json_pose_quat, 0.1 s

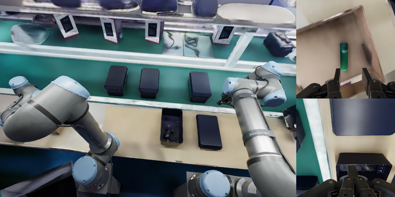R 411 -370 279, 0 37 -93, -100 0 0, 0. L 299 715 109, -12 6 -99, -89 44 14, 36. Camera -117 6 1022, 57 4 -82, 9 -100 2
{"right": {"position": [0.411, -0.370, 0.279], "rotation": [0.133, -0.694, 0.695, 0.135], "gripper": 0.000}, "left": {"position": [0.299, 0.715, 0.109], "rotation": [0.035, 0.524, -0.849, -0.058], "gripper": 0.036}}

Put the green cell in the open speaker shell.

{"left": {"position": [0.298, 0.714, 0.094], "rotation": [0.036, 0.525, -0.848, -0.057]}}
